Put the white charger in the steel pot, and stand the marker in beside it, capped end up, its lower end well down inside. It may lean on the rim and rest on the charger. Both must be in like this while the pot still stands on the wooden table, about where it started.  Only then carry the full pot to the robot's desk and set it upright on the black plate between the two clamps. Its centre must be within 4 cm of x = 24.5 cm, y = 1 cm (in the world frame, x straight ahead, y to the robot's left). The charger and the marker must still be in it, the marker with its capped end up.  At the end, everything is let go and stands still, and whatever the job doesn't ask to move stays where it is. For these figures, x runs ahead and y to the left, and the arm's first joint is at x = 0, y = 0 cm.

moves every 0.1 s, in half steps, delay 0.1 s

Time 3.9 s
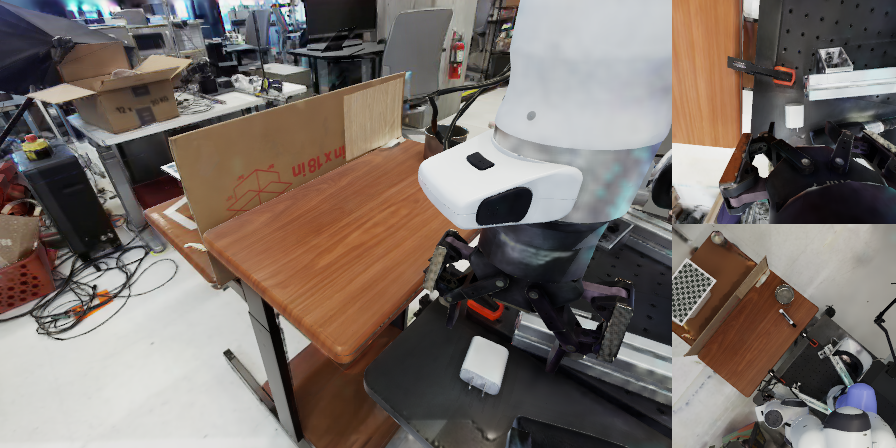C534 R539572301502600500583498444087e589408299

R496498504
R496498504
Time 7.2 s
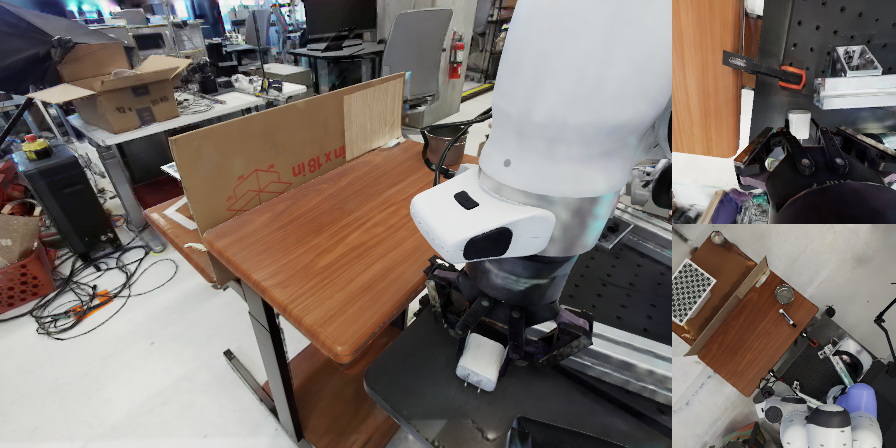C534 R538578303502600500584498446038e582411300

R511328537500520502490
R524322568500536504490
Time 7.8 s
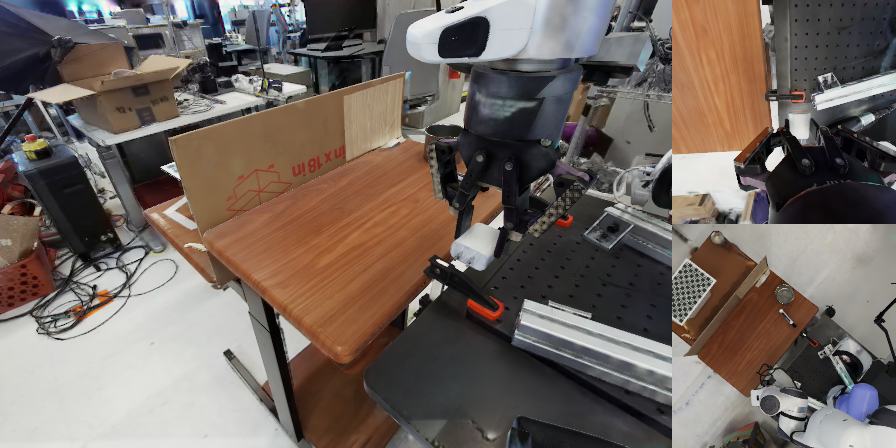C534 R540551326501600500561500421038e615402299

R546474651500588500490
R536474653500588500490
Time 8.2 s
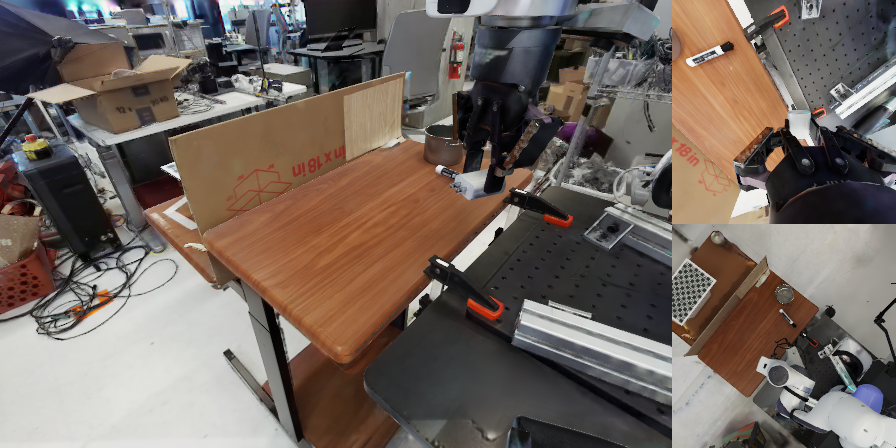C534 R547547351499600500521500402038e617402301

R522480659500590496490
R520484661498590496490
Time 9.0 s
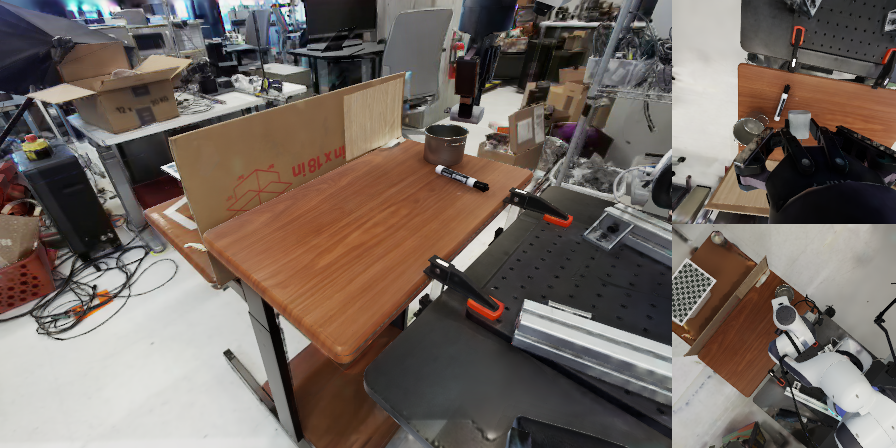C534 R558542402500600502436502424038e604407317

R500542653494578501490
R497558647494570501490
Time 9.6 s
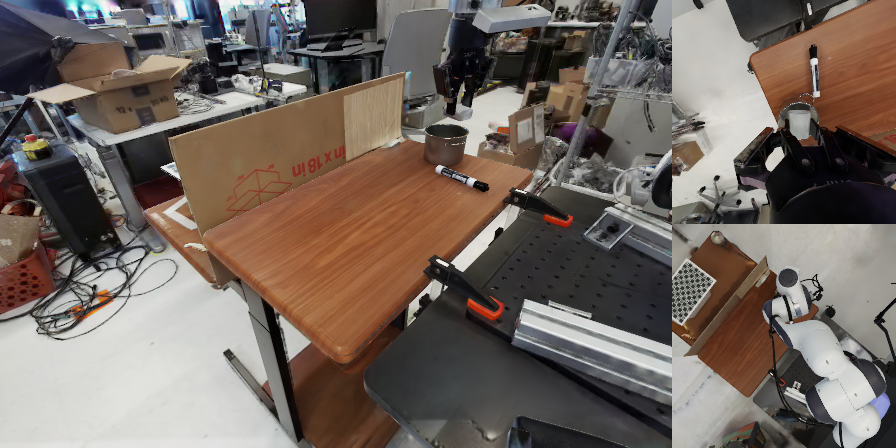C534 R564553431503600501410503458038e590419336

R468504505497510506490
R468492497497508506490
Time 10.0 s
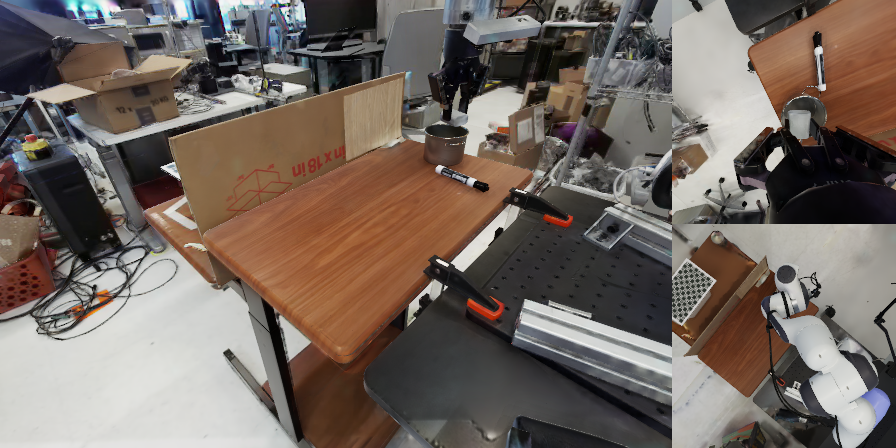C534 R563555433503600501408503460038e588422338

R477492488497504506490
R483494487
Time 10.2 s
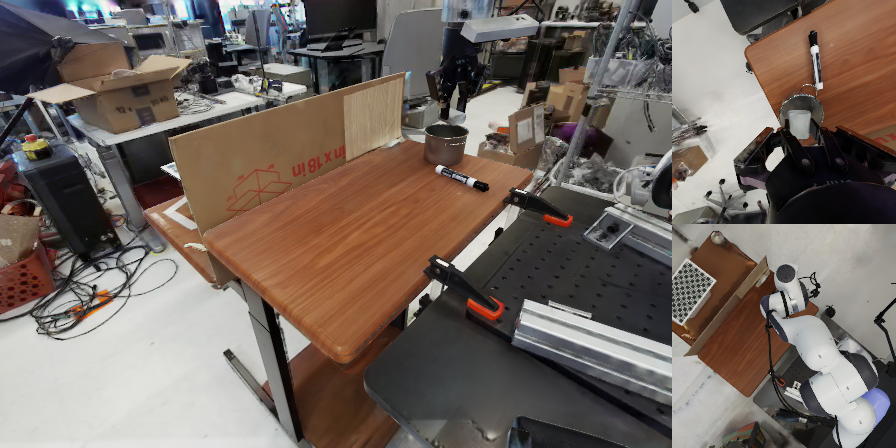C534 R561554433501600501408501461038e588422338

R491494491
R497494492
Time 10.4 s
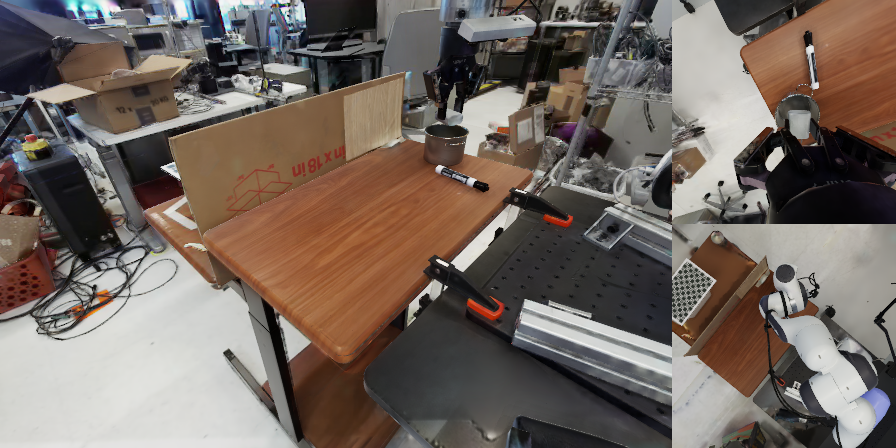C534 R560554432500600500408500461038e588422338

R500494496
R502496496
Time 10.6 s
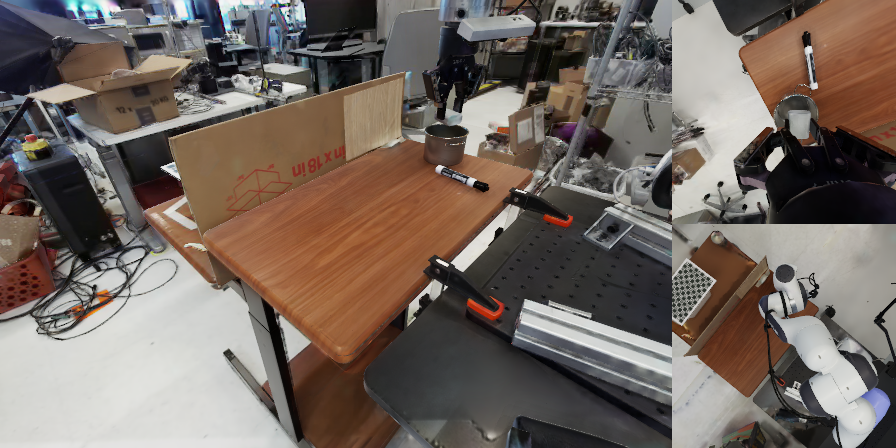C534 R560554432500600500408500462038e588421338

R502498496
R502500496
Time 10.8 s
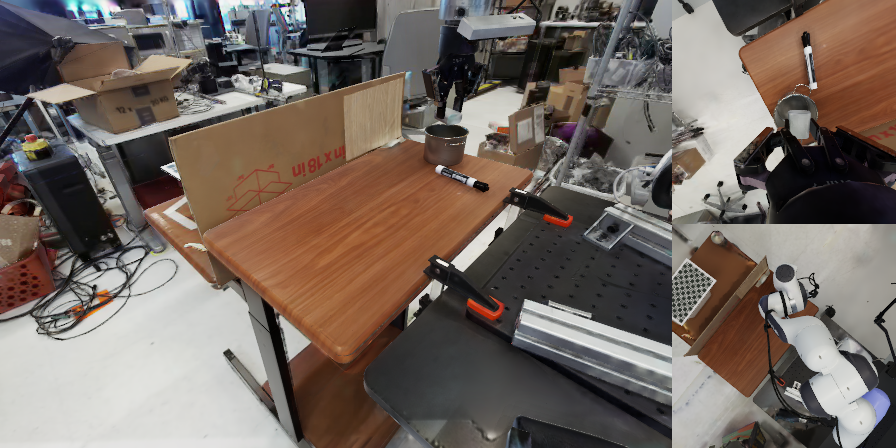C534 R559553432500600500408500462038e588421338

R502502496
R502502496
R502502496
hold
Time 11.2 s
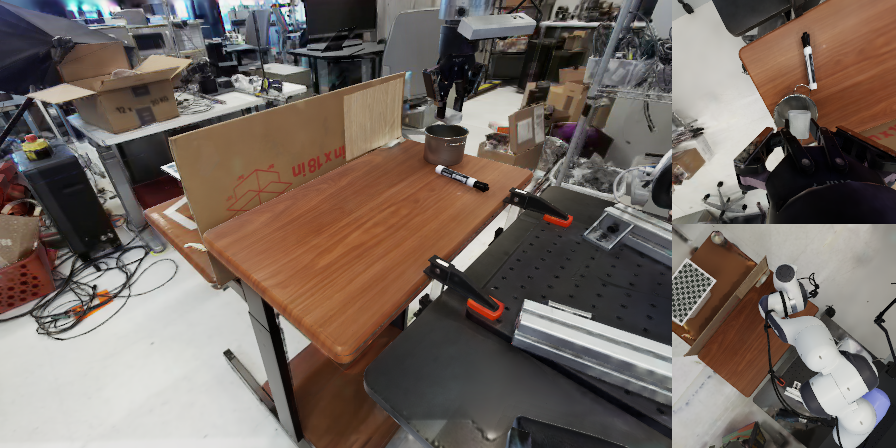C534 R560554432500600500408500462038e588421338

hold
hold
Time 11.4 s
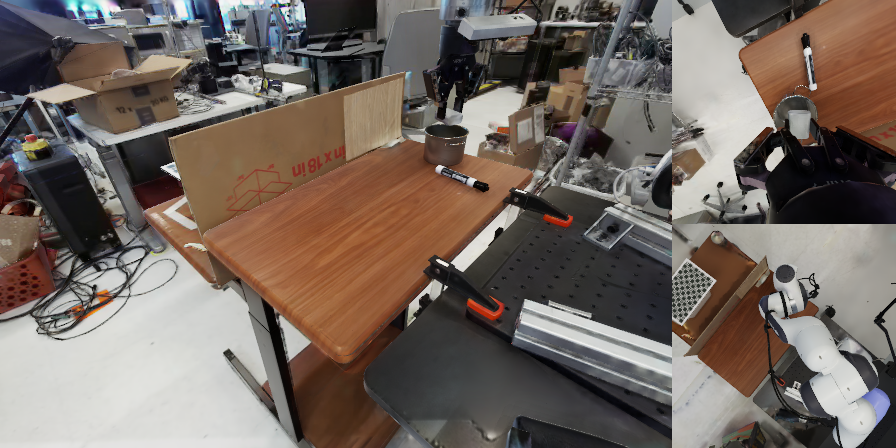C534 R560554431500600499408500462038e588421338

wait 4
R500518504
R500536504
R499552506
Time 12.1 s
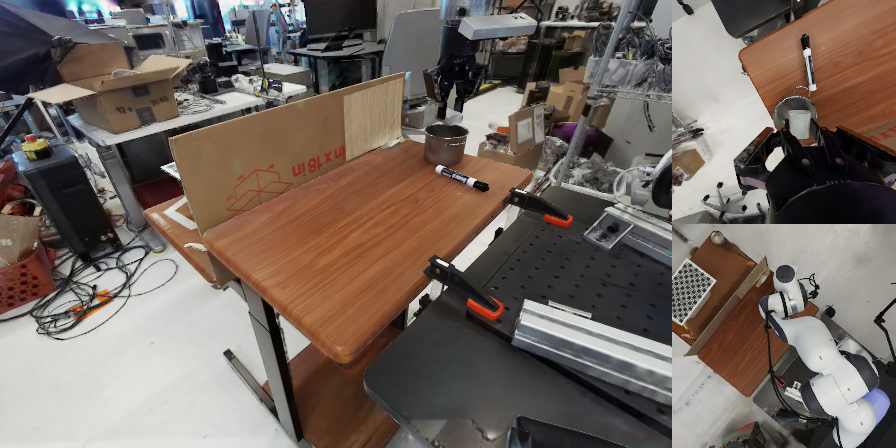C534 R560554430500600499408499462038e588421338

R497564510
R497574514
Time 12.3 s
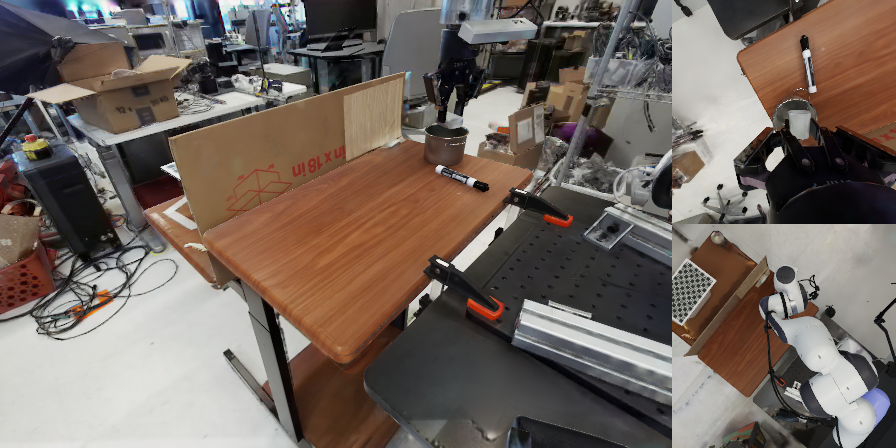C534 R560557430500600499407499463038e587422339

R497576516
R498570518
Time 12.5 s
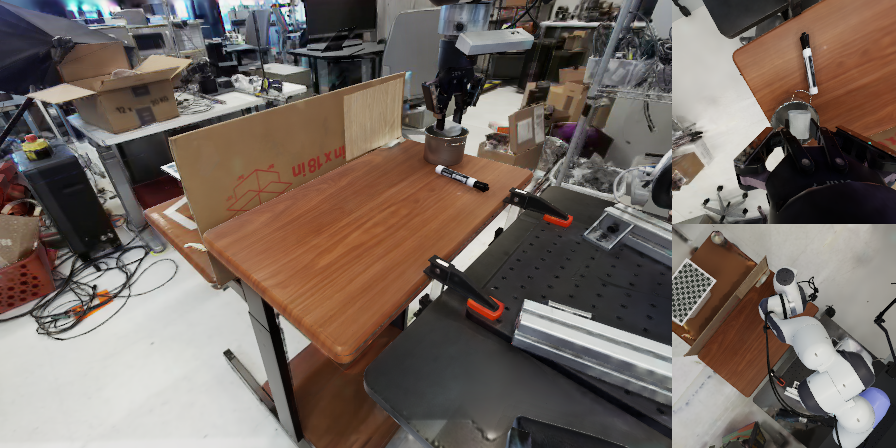C534 R559562429500600499407500463038e586424340

R500560520
R500546524
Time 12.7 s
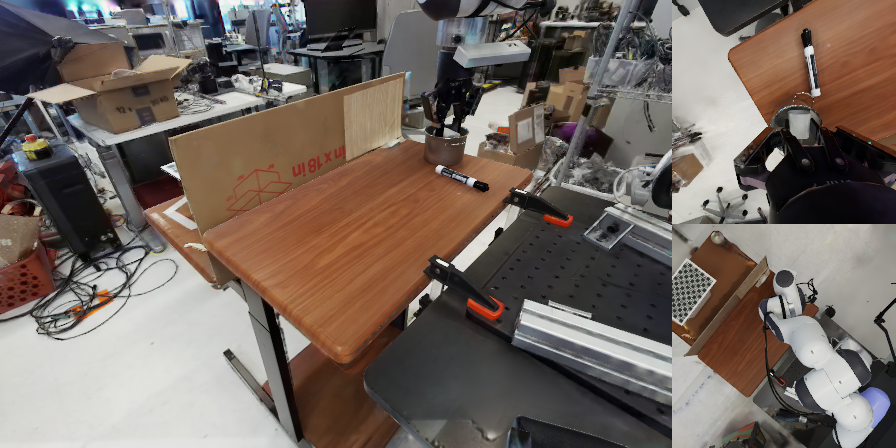C534 R559566429501600499407500463038e584426342

R498534524
R496524526
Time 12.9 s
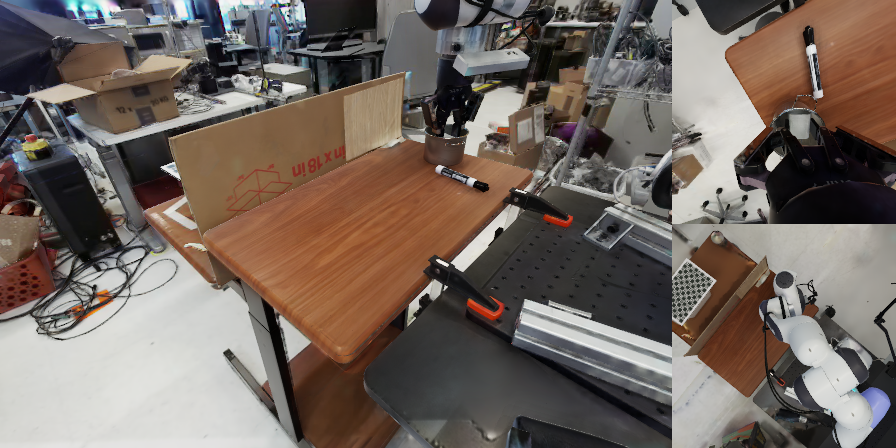C534 R560568429501600499407500463038e584427342

R496518524
R496516524502496502514
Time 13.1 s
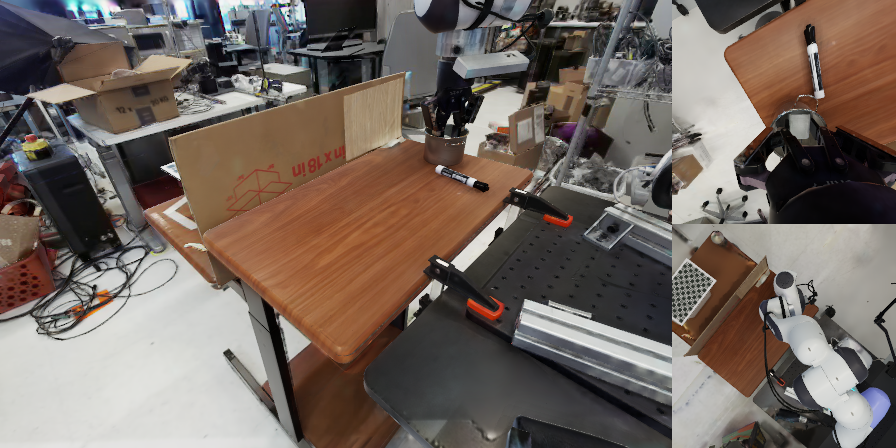C534 R560568429501600499407500463038e584427343

R496516524502496502508
R496516524502496502508
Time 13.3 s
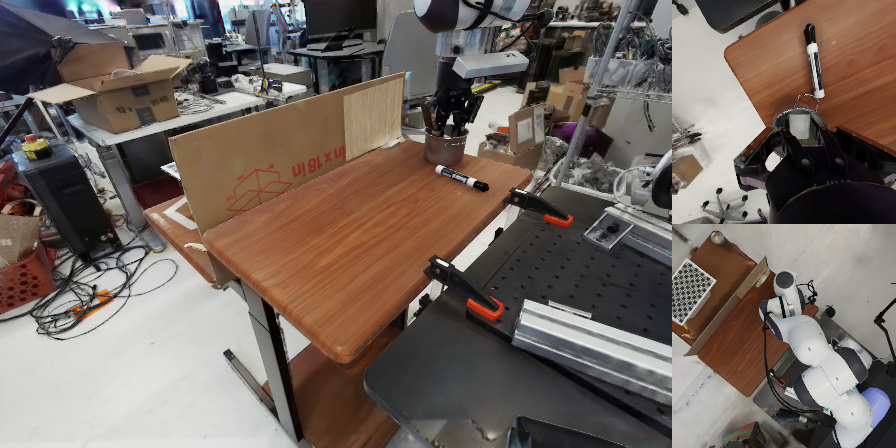C534 R560568429501600499407500463044e584427343

R496516522
R498494520
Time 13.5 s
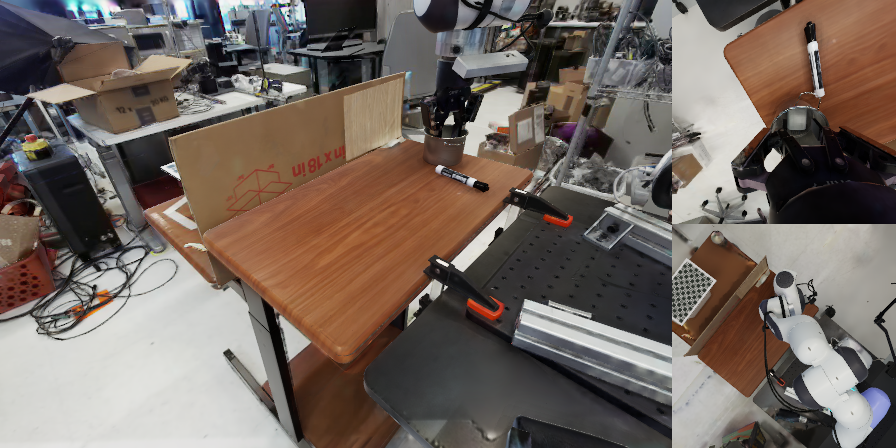C534 R559568430500600499407500462046e584428343

R499468514
R499432506
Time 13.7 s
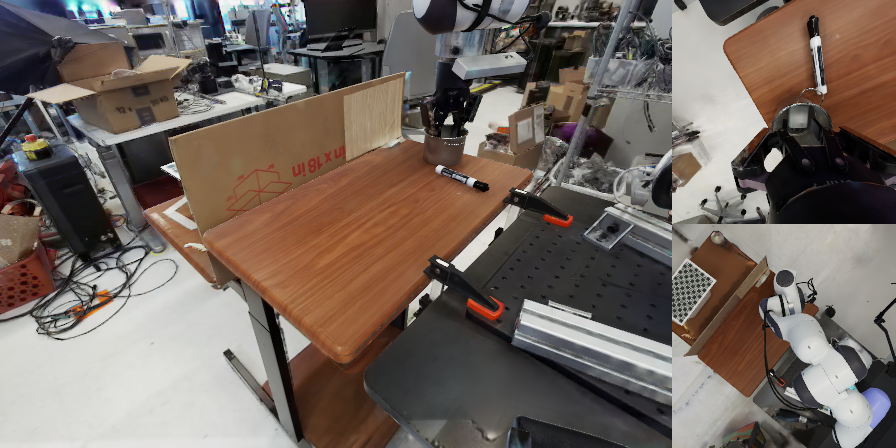C534 R559568432500600500408500462046e584428344

R500400498
R511392463498494498500
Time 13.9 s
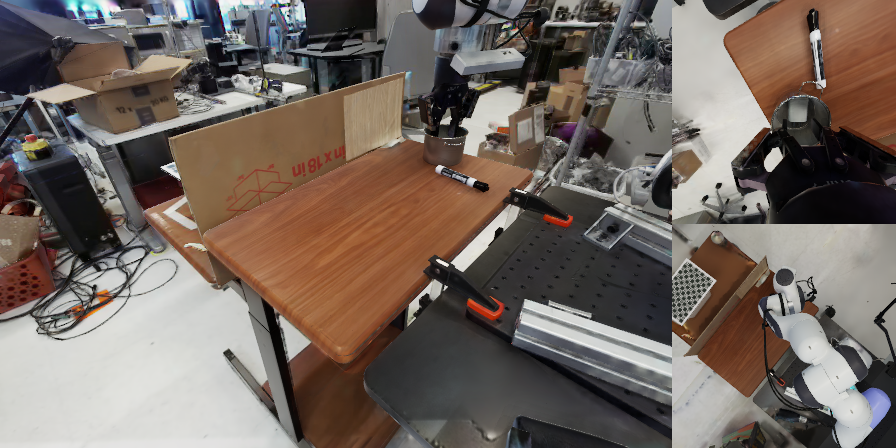C534 R558564434498600502408499462046e585427343

R520392430496488496500
R533428381495482494500
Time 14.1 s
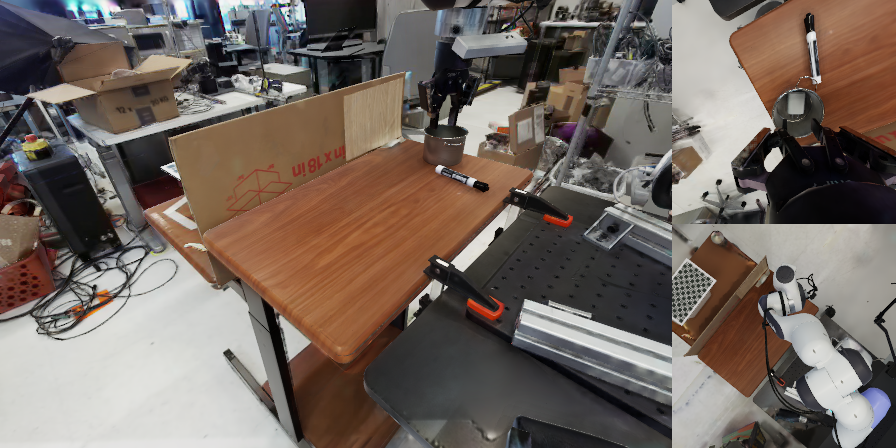C534 R558556434498600502408499460046e587423339

R542462340495476494500
R548504319495472494500
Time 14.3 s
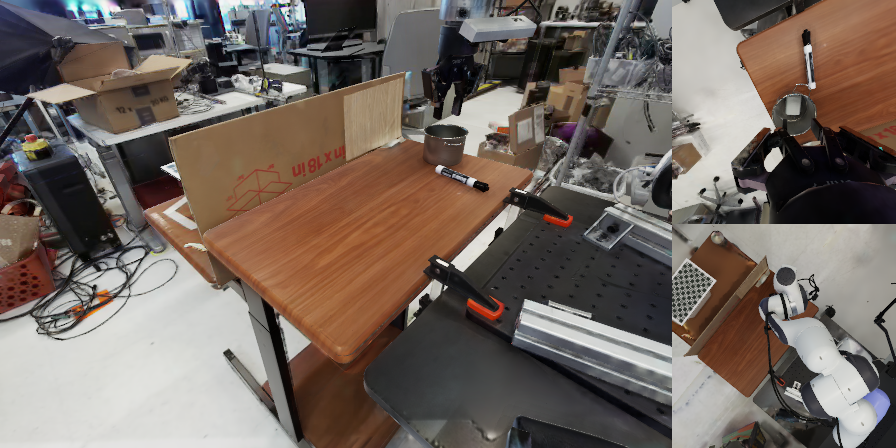C534 R559553426499600501410499456046e590418335

R548532319498470496500
R546556341500474498500
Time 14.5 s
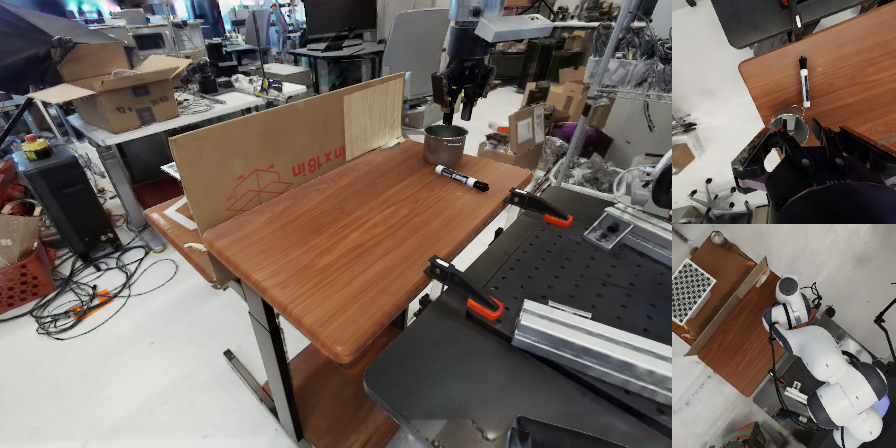C534 R562555414499600500414499450046e593415330

R540570364500478498500
R531566397502484498500
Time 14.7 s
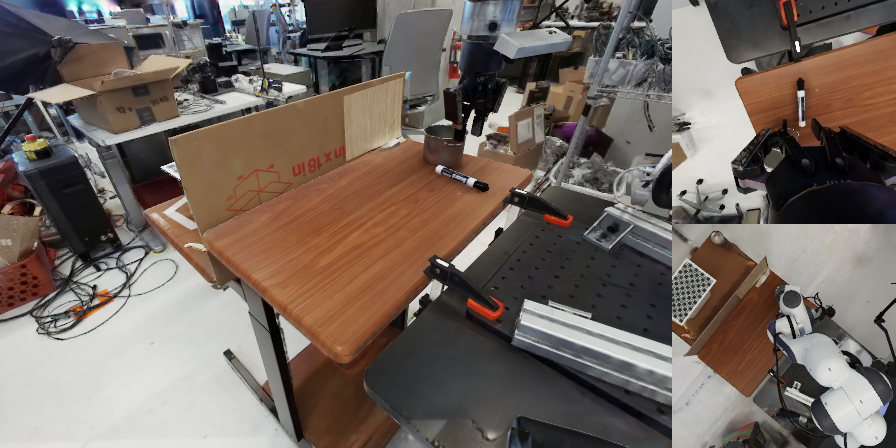C534 R565561405500600499417500445046e594413328

R519558424502490500500
R510534455500494502500
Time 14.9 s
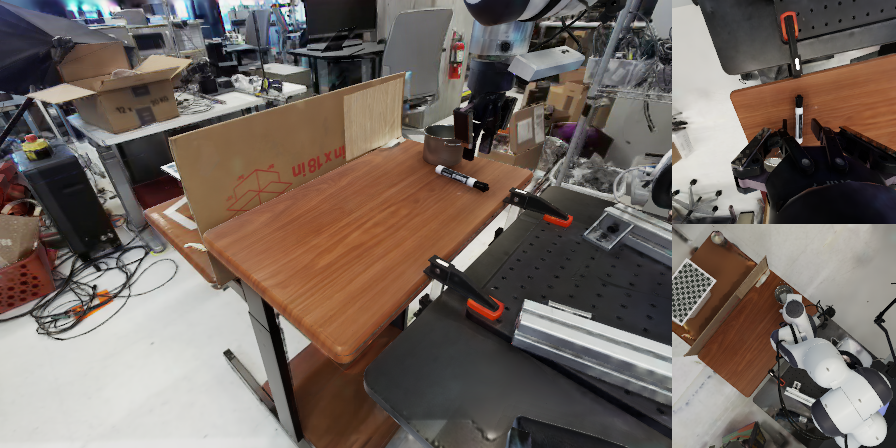C534 R566566398501600500418500442046e593414328

R506518475
R505504488
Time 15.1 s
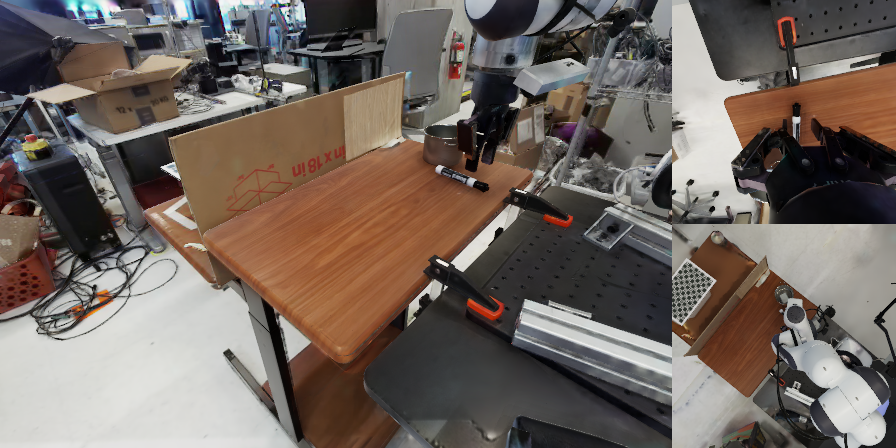C534 R567568396500600499419500441046e592414328

R505498491
R505498491
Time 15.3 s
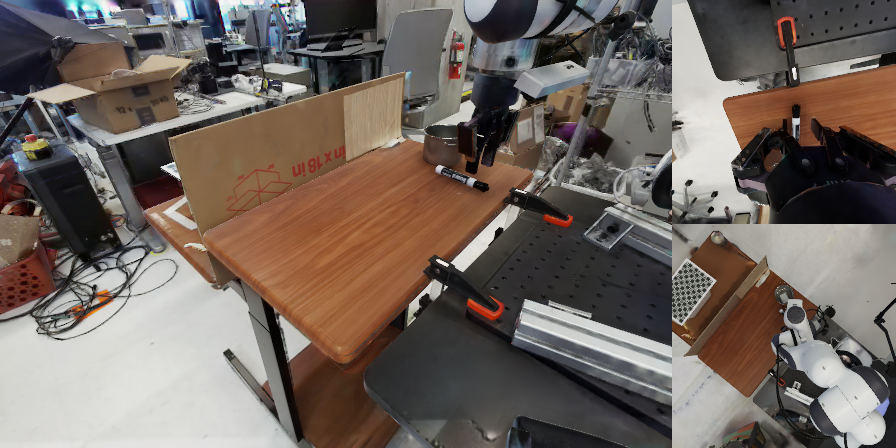C534 R567569396500600500419500441046e592414329

R505498491
R503498492
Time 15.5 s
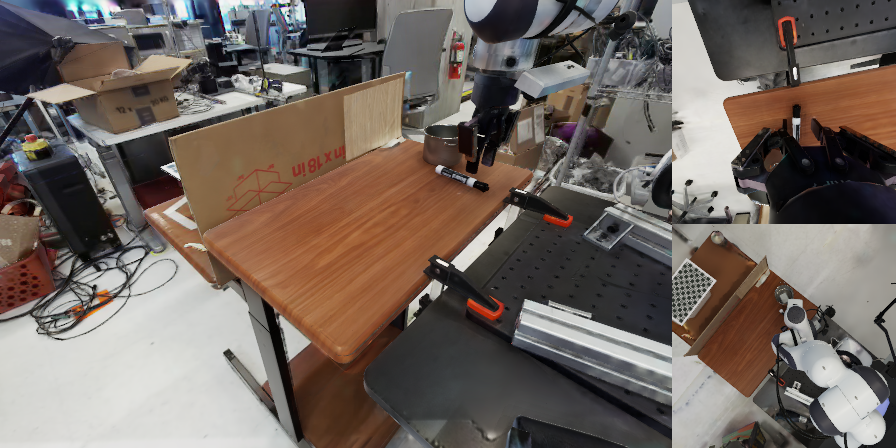C534 R567569396500600500419500441046e592414329

R503498492
R501496494
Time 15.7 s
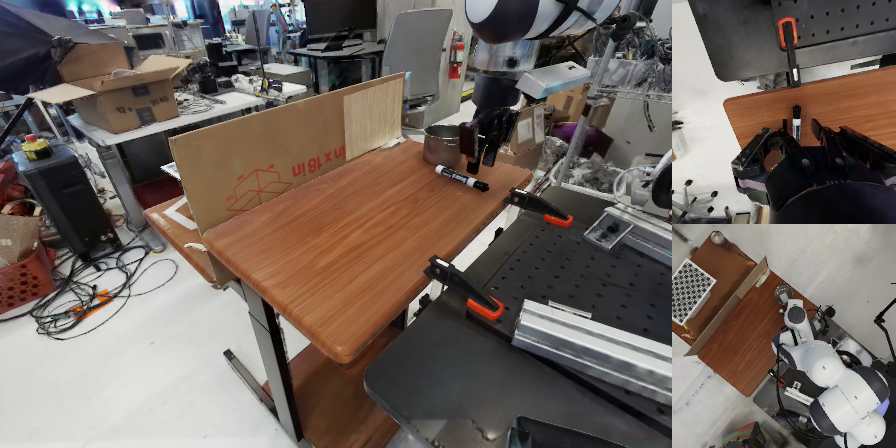C534 R567569396500600500419500441046e592414329

R500494496
R500494496
